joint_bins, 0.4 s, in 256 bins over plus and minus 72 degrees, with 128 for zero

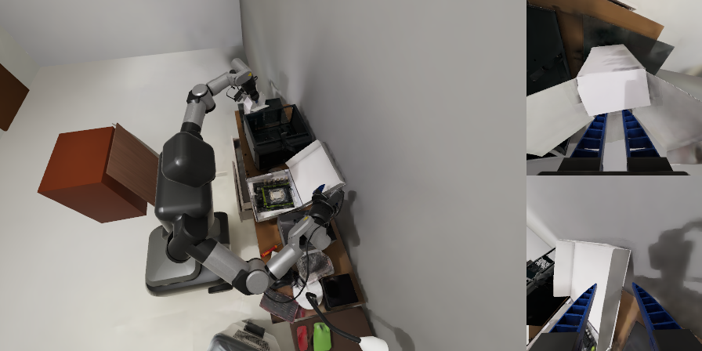R joints -58 -50 27 -79 89 -46 80, 612 -82 216, 60 70 -39, 63 -72 -31, 66. L joints -48 93 -28 -51 -95 -80 99, 393 664 170, 27 21 -94, -31 94 12, 23. Camera 219 -460 1120, 10 50 -86, 98 -20 0

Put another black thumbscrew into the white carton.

128 128 128 128 128 128 128 165 141 159 125 89 153 130 101 59
